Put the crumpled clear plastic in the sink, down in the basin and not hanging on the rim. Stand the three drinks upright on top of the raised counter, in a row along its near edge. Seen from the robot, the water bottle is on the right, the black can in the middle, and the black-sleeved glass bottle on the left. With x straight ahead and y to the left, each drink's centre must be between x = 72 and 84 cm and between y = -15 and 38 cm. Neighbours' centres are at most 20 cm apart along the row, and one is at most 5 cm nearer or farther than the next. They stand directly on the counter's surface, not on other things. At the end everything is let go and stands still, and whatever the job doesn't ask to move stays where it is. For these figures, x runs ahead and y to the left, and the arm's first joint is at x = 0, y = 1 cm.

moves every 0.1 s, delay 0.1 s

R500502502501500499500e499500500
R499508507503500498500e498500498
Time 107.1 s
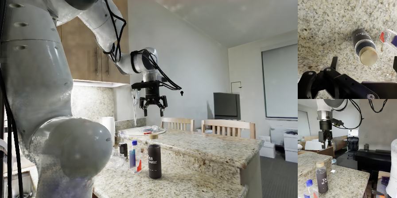C498 R506519437502600504412500548088e449436328

R497516513507500496500e496500497
R495524519511500494500e494500494
R493529521514500492500e492500492
R490529519515501492500e490501490
R489525514515501492500e488501488
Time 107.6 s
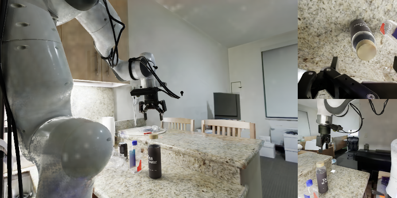C498 R505527444509598516411501546088e448436328

R490518509514501493500e488501486
R492510503511501495500e489501486
R495503499507502497500e490501488
R497498497505502498500
R497496497504502499500
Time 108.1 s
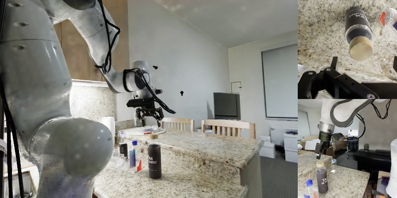C498 R503533447514596526411501546088e447436327

R498496498503502500500
R498497498502502500500
R498497498
R499498499
hold
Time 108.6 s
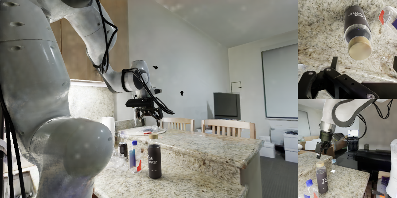C498 R502532447515595528412500547088e446436325

hold
R502501500
hold
hold
hold
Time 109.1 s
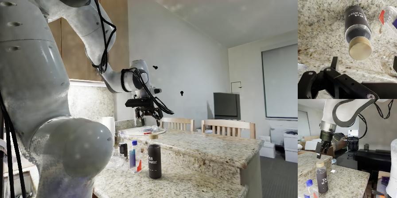C498 R502532446515595528412500548088e446436325

hold
R502510505
R504520508
R506531512
R508538514
R508537514
R508533513
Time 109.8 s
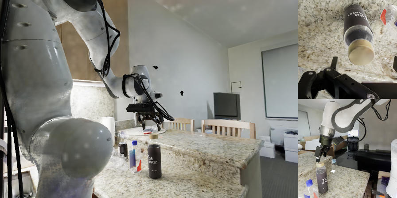C498 R503541449514595529412499548088e448436330

R507526511
R506519509
R505511507500499498460
R504505505500499498460
R503502503499499499460
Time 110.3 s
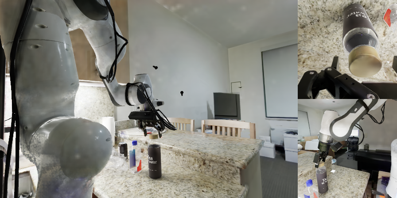C498 R504548452514595529412499548077e452436336

R503501502499500499460
R503501502499500499460
R503501502499500499460
R502501502499499499460
R502501502499499499460
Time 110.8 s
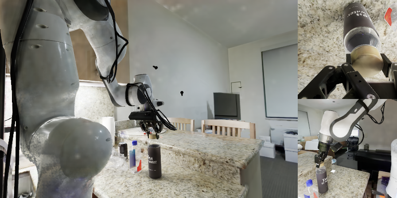C498 R505548452515595529412499548049e453436336

R502501502499499499460
R502501501
R502502501
R502502500
R502502499
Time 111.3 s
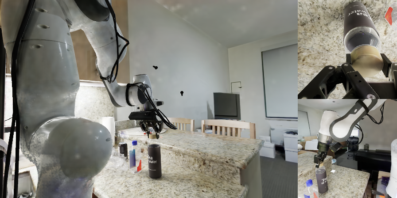C498 R505548453516595529412500547049e453436336

R501492497
R501482496
R502464499
R503446502
R505432513
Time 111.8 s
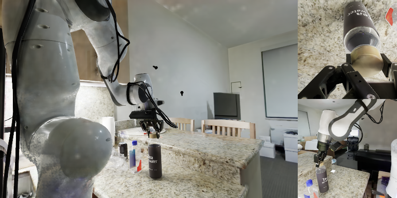C498 R506545452515595526412501548049e453436336

R506425520
R503442517
R500461511
R498479504
R496487501
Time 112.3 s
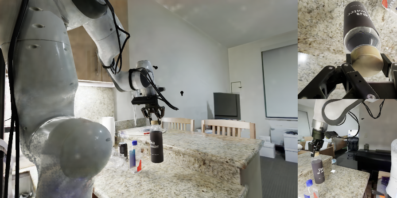C498 R509529457516595527412501548049e452436334

R496488500
R496488501
R496488501
R496489500
R496492499
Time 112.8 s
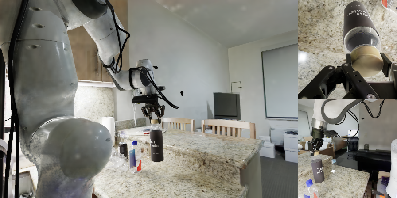C498 R509527458516595527412501547049e452436334

R495496498
R496499499
R497502500
R498503500
R499503499
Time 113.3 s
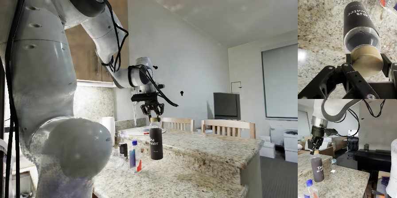C498 R508525458516595528412501547049e451436333

R499503499
R500503499
hold
hold
hold
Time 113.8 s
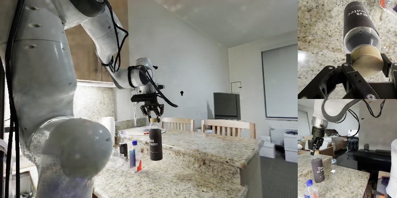C498 R508526457515595528412501547049e451436334

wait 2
R506492513
R512485525
R511485525
R516483533
R519484537
R522482542498501501490
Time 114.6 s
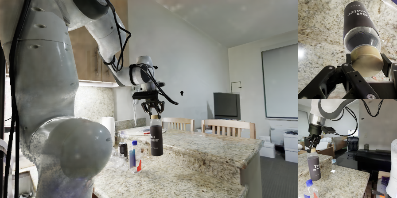C498 R510521464515594530411499546049e454437337

R525482547
R527483549497502500490
R528485550497503500490
R528486551497503500490
R527488553498503500490
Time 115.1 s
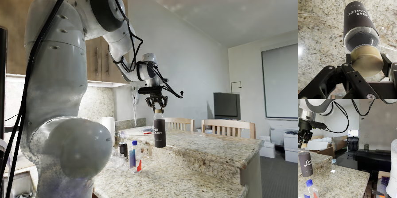C498 R517513478515594530411499545049e462439348

R526489552498503500490
R526491553498503500490
R526492553498504500490
R524495548498504500490
R525496549498504500490
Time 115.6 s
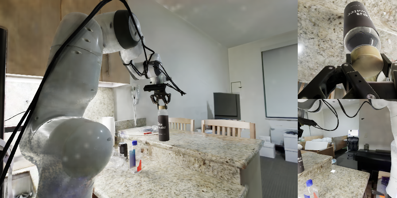C498 R524509494515594530411500545049e471446362

R526496550498504500490
R523498541498504500490
R524500541499504500490
R526502542499504500490
R526509540499504500490
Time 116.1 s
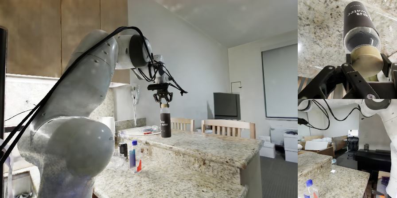C498 R529507507514595530411499545049e478457375

R525517538499504500490
R521526529499504499490
R518530521499504499490
R514528512499504499490
R512523507499504498490
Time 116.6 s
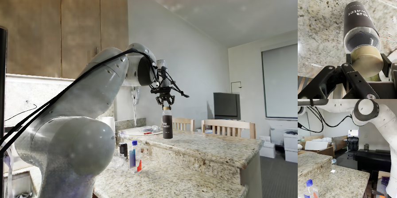C498 R533514516513595529411498546049e482468385

R511517504500504498490
R510514503500504498490
R509511502500504498539
R508509500499504498539
R508508500499504498539
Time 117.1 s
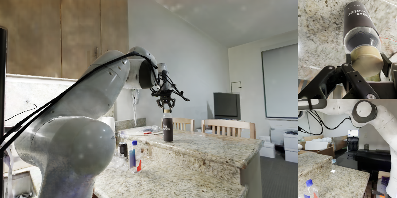C498 R534517517513595529411498546056e483470386

R508508499499504498533
R507509498498504498524
R507510497498504498516
R506510498498503499507
R504510499
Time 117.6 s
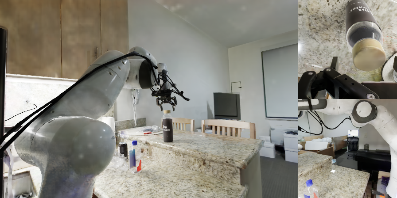C498 R535517517515594529412500548088e483470386

R502509499
R501505500
hold
hold
R499497500
